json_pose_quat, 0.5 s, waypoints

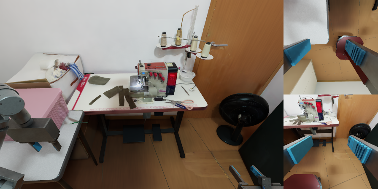R 264 -387 184, 92 -1 -39, -1 -100 -1, 74. L 351 393 205, 1 0 -100, 1 -100 0, 74. Base. Head 0 39. Camera 56 -1 738, 77 0 -64, -1 -100 -1
{"right": {"position": [0.264, -0.387, 0.184], "rotation": [0.002, -0.832, 0.009, -0.554], "gripper": 0.074}, "left": {"position": [0.351, 0.393, 0.205], "rotation": [0.002, -1.000, -0.005, -0.003], "gripper": 0.074}, "base": [0.000, 0.000, 0.000], "head": [0.000, 0.685]}

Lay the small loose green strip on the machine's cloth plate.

{"left": {"rotation": [0.001, -1.000, -0.005, -0.002]}, "base": [0.024, -0.003, 0.003]}
